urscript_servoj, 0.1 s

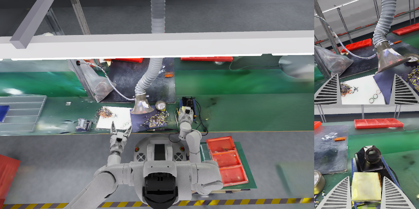R joints -95 -1 -6 -143 40 -73 -54, 533 -213 131, 79 -17 -59, -21 -98 0, 74. L joints 167 44 -24 -166 -26 19 34, 368 263 229, 94 1 -34, -10 -95 -30, 119. Camera -120 -1 1306, 52 1 -86, 0 -100 -2
servoj([-1.6578, -0.0204, -0.1117, -2.4943, 0.6987, -1.2768, -0.9454]) # right
rq_move(97) # right
servoj([2.9218, 0.7685, -0.4163, -2.8978, -0.4469, 0.3372, 0.5993]) # left
rq_move(2) # left

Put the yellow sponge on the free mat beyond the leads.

servoj([-1.6699, -0.0328, -0.1261, -2.4826, 0.6813, -1.2355, -0.9374]) # right
rq_move(110) # right
